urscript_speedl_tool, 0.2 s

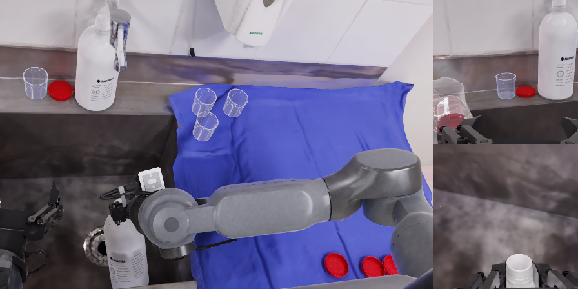R 50 922 478, -24 85 47, 89 0 46, 28. L -120 732 405, -5 27 96, 100 2 5, 89. Camera 1121, 23 78 58, 96 -28 0

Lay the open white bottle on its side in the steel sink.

speedl(in_tool([0.045, 0.002, 0.146, 0.02, -0.22, -0.02]), a=5) # right
rq_move(255) # right
speedl(in_tool([0.000, 0.000, 0.000, 0.00, 0.00, 0.00]), a=5) # left
rq_move(0) # left
